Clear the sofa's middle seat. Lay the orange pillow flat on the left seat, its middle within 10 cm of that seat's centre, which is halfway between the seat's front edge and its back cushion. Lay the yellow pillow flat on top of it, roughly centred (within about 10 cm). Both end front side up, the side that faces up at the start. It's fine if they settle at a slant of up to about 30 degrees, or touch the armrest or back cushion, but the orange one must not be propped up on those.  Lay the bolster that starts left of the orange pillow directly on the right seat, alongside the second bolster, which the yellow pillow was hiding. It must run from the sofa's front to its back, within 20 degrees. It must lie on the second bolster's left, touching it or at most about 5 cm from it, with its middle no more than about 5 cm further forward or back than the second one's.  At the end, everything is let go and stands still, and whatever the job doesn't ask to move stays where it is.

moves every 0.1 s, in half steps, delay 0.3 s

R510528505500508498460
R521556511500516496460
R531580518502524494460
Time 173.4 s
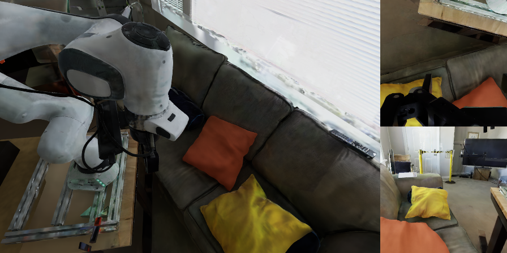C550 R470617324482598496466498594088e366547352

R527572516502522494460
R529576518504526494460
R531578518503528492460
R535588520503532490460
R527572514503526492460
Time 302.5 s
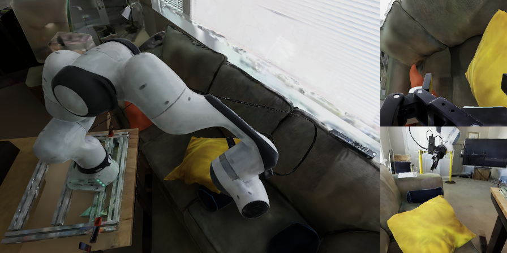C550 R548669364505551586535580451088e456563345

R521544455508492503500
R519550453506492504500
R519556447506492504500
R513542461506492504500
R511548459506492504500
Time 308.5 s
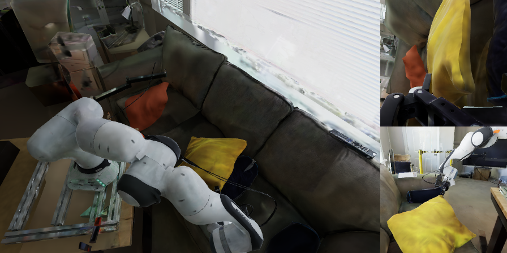C550 R537733343492531595535590474088e473624320

R501486510
R500484506
R502484506
R500486506
R498492504
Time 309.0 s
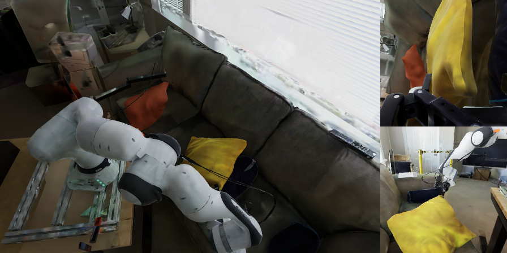C550 R537733345492531595535590473088e474622321

R494498502
R494504500
R496504498
R500504498
hold
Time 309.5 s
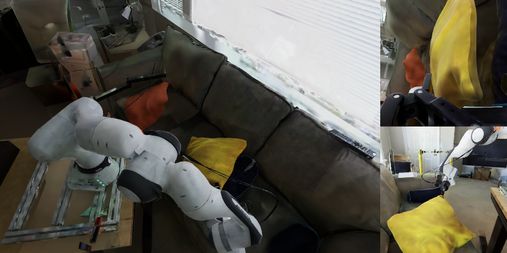C550 R537731346494531595535590473088e474620322

hold
hold
hold
hold
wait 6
R498504500
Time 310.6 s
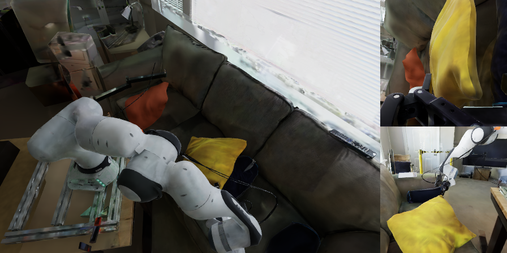C550 R537731346494531595535590473088e474619322

R498504500
hold
hold
hold
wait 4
R498498500500498502460
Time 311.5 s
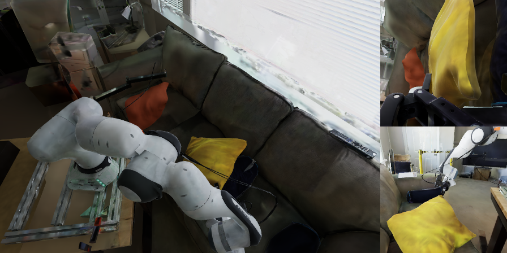C550 R537732346494531595535589473088e474620322

R498498500500498502460
R498498500500498502460
R498498500500498502460
R496498500500498502460
R496500500500498502460
R496500500500500500460
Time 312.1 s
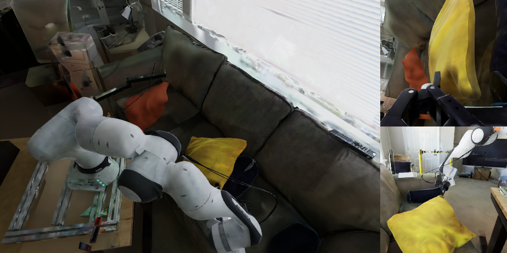C550 R538732346494531595535590473058e474620322

R498500500500500500460
R498498502500500500467
R498498502500500500469
R500496502500500500470
R500496502500500500470
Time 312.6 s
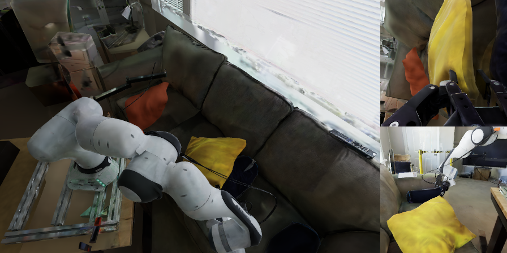C550 R537732346494531595534590473030e474621322

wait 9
R500496500506498502490
R498496500512496501490
R498496500516494503490
R500500498522494503490
R504502496524496504490
R503506492526496504490
R503506492526496504490
R505502492528496502490
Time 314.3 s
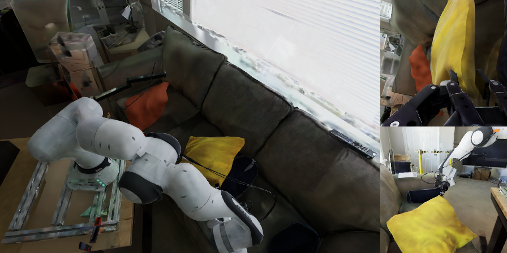C550 R536730347489526596534592479029e474625321

R506500494524498500490
R505498492518500499490
R506498494512500499490
R504492494510500499490
R504490496510500499490
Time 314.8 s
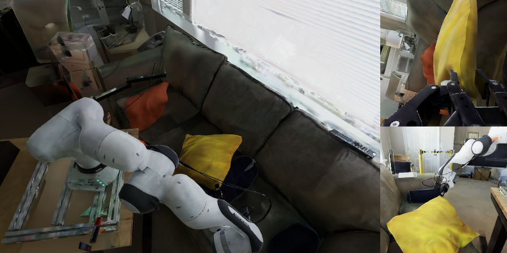C550 R536732347486516598532594489029e471637319

R502488498510502499490
R502492498510502499490
R502496498506502500490
R504498498
R504500500
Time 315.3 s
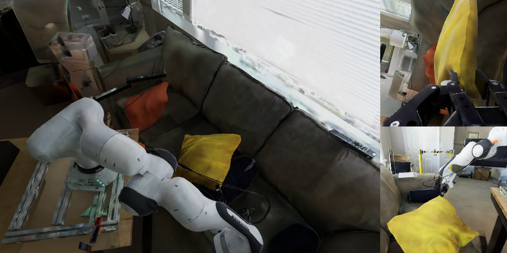C550 R537731346485513598532594492029e469642318

R504498502
R504498504
R502498504
R500498504
hold
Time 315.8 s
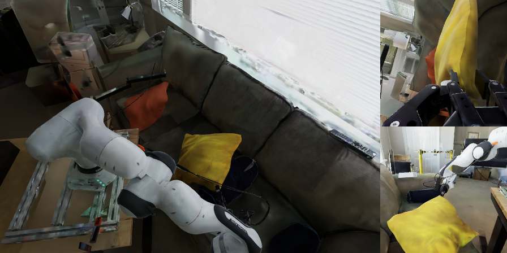C550 R537731346486512598533594493029e469643318

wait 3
R495480516490502499490
R490460529480504497490
R487442539470506496490e547282539
R481424545462506494490
R461410555458506497490
R426416567458508503490
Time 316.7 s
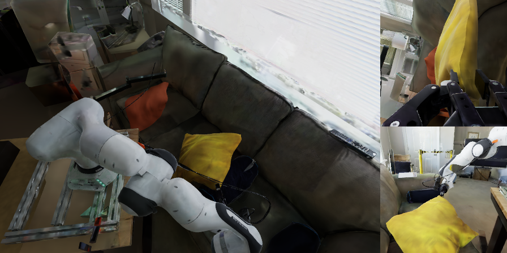C550 R539729348487516598534594489029e471633320

R389434579458512509490
R364480569471512514490
R353520552483512517490
R362544529493510516490
R403512524482510505490
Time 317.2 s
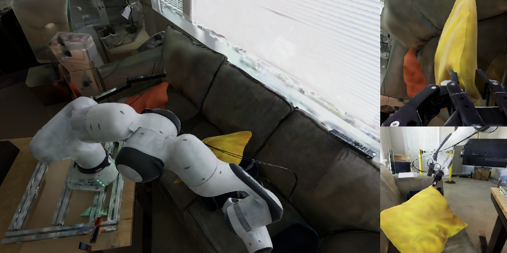C550 R549706356492543590542583464029e475600331

R448464527468510494490
R469422542453508487490
R472398560445506486490
R466390566445508486490
R460392565447510487490
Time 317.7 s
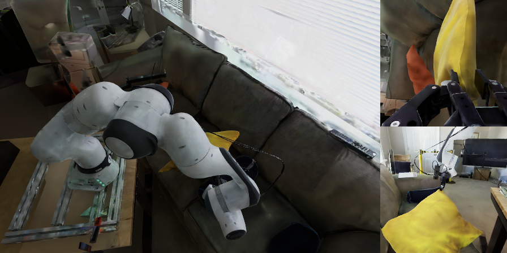C550 R531708365492547588532585457027e468581340

R456398557451512487490
R453400547457512487490
R455400541459512487490
R456396535463510486490
R458392531465508486490
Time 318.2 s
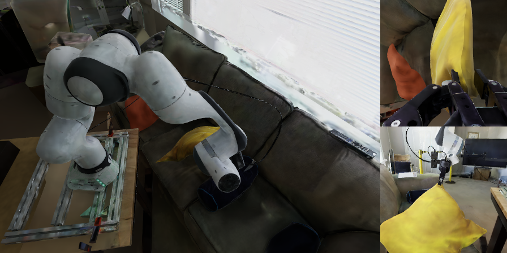C550 R526690383496569573532570436026e450557355

R456386527469506486490
R458380527473504486490
R455374523477504487490
R457370523479504487490
R455370521483504487490
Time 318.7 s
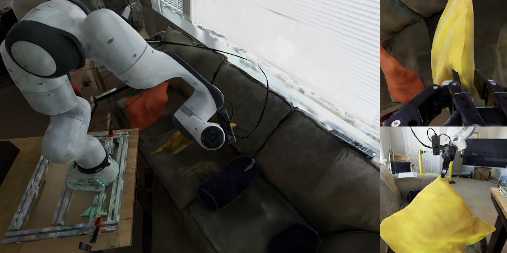C550 R517674394501579561530558424026e427544360

R453372523487504485490
R448376525491504487490
R442380528493502488490
R434384530497502490490
R432388533499502490490
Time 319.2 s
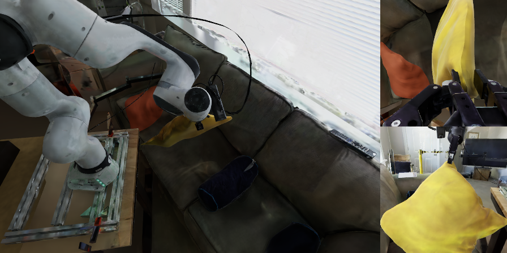C550 R506655402502583555529552420025e402540358

R428392535503502490490
R426396537505500490490
R430402535505500490490
R436408534507502491490e378546500
R446414532507502489490e390546509
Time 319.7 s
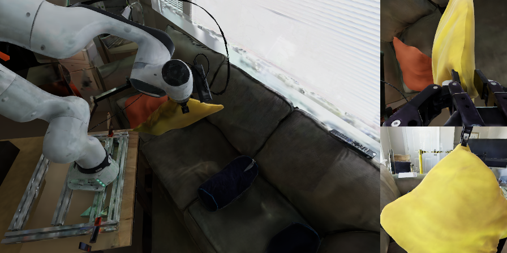C550 R491639411501582557528555421025e380542356

R456418529509504489490
R464422524509504489490
R468422524509506489490e413550524
R485434515509506489490e434540526
R502448506505506488490
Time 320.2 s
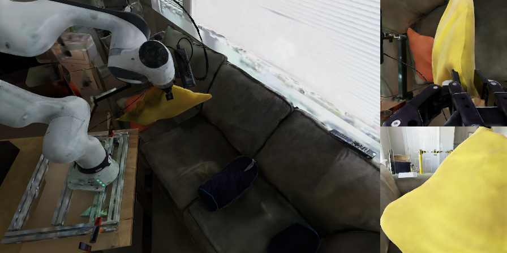C550 R476629418498580560528558423025e363548355

R518460497503506488490
R524466496503504488490
R526466498505504490490
R526466500505504490490
R526468500505502490490
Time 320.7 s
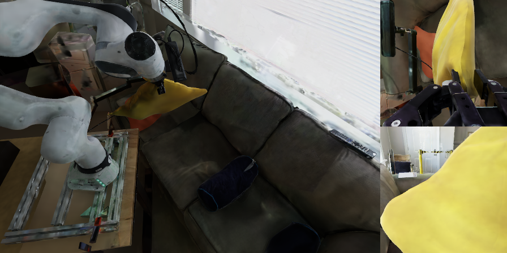C550 R471625420499579561527559424025e355553357

R522474501503500490490
R516484501501500492490
R510494501
R506502502
R504504502
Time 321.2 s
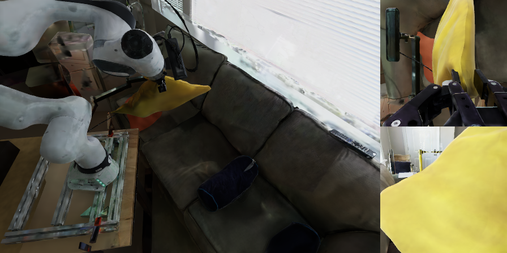C550 R474621420503578563528560425025e354554358

R502506502
R500506500
R500506500
R500504500
R500504500
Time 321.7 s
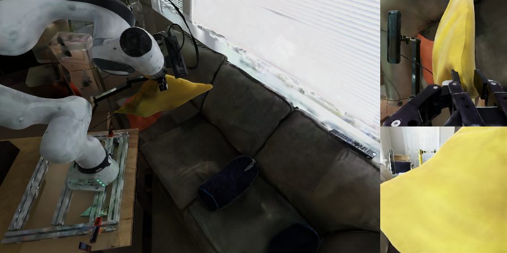C550 R474620420504578563529559425025e354554358

hold
hold
hold
hold
hold
R486522497512500505490
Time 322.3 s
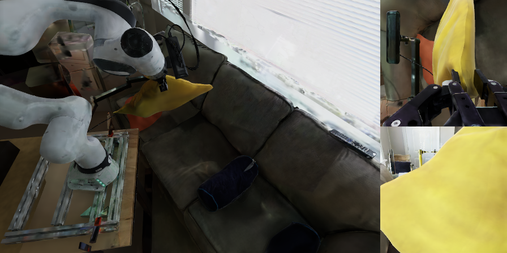C550 R474621420504578563528559425025e354553358

R476544494523500511490
R468570494531500514490
R464584496535498514490e522486495
R470566502527498510490e520486499
R475568510525498508490
R481570513523498509490
R485554513518498507490
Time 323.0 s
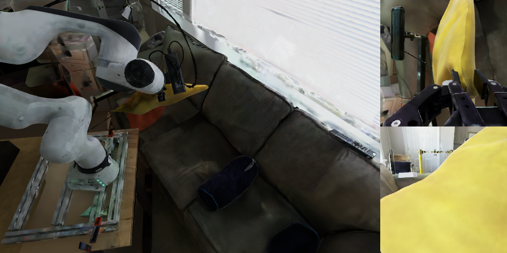C550 R470632420499567574524572435025e357552358

R485564517519496509490
R483570523521494509490
R485558523519494509490
R484568527521494511490
R484576531521494511490
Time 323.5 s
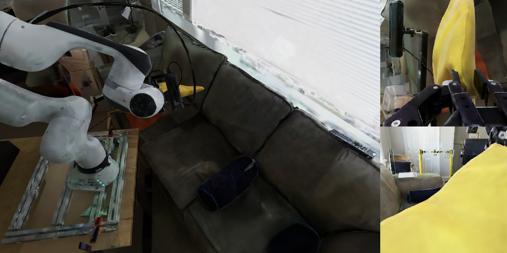C550 R468644421498558581523579444025e366547358

R484564529519494509490
R478574532519492511490
R472582538519490511490
R466570538517488511490
R457580545517486513490
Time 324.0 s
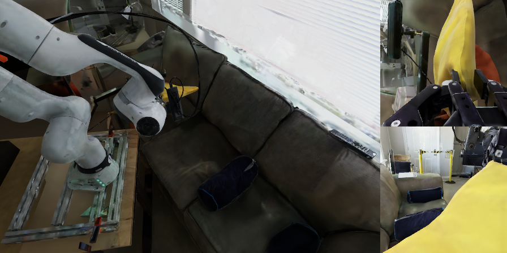C550 R468656424498548587520586453026e384541359

R447584554519484513490
R443572550517482513490
R436578556519482513490
R430582561521482513490
R425570555519482513490
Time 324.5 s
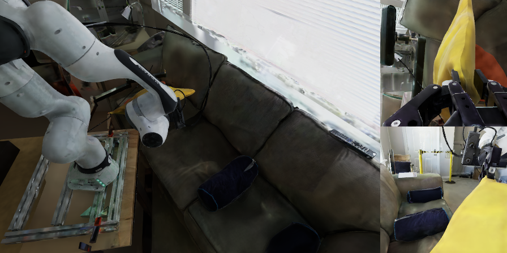C550 R470667429499541591518590460026e406540362

R420576561519480513490
R414580568519480513490
R412566562517478513490
R400572571517476513490
R393576577519476513490
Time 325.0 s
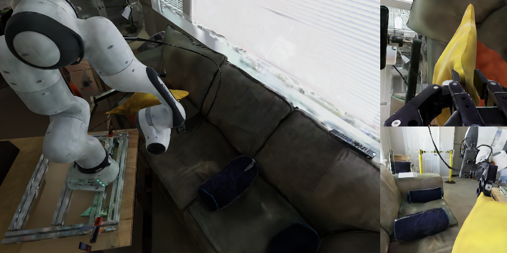C550 R471678435500532595517593468025e429545366

R390562569517476513490
R383566574519474513490
R379568578519474513490
R378552564515474513490
R377540554513474513490
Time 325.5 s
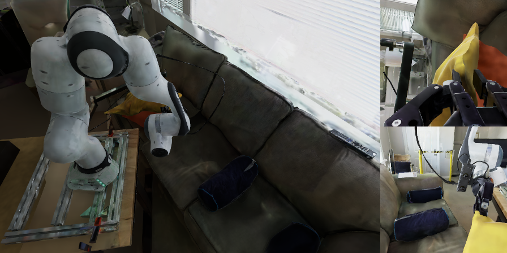C550 R471690444500525597516596476023e447556371

R376544558513474513490
R370550569515474511490
R372542560513474511490
R371536553511474511490
R369542557513474511490
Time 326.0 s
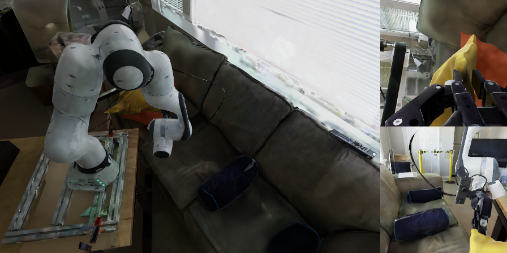C550 R470698451499518598516597482020e459567374

R364550569515472511482
R364542565511472509482
R363534555509470509482
R367526545507472508490
R387530551508476505488
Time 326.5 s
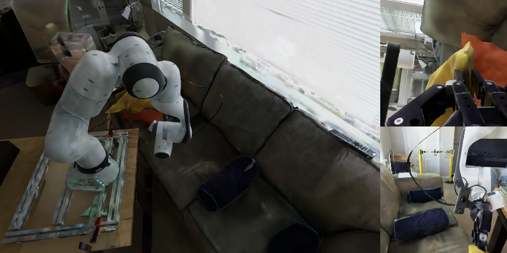C550 R469705458500513599515598488018e465576378

R424540557512482505500
R453536547512488503500
R500500500500500500500
R500500500500500500500
R498488494
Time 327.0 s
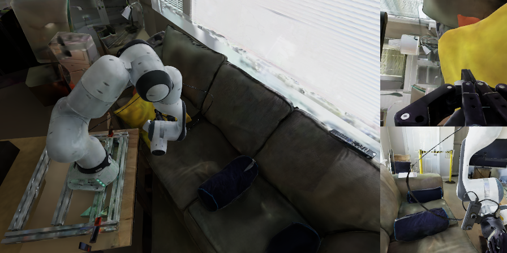C550 R454711467490509599514599492000e468584384

R486488495
R480488495500494502500
R478490495500494502500
R478490495500494502500
R478490495500492502500
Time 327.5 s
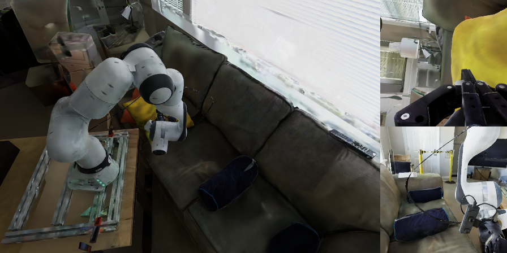C550 R457712468493509599514599492000e469587385

R478490495500492502500
R478490495500492502500
R480490497500494502500
R486492499
R492494501
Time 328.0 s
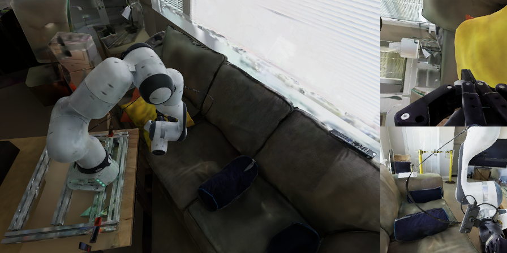C550 R456712468492510599514599492000e469587385

R496498500
hold
hold
hold
hold
